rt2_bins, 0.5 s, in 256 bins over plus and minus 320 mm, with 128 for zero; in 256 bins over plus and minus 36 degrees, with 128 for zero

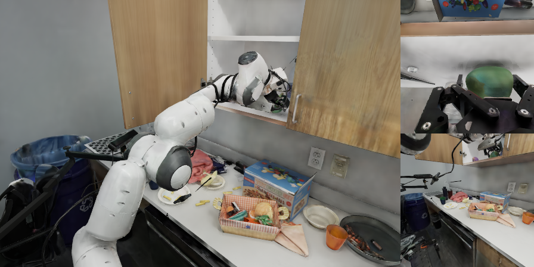R 832 -16 535, 74 2 -68, -3 100 -1, 88. Camera -94 -522 834, 62 68 -39, 74 -68 0

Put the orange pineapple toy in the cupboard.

0 117 128 136 128 128 128 0
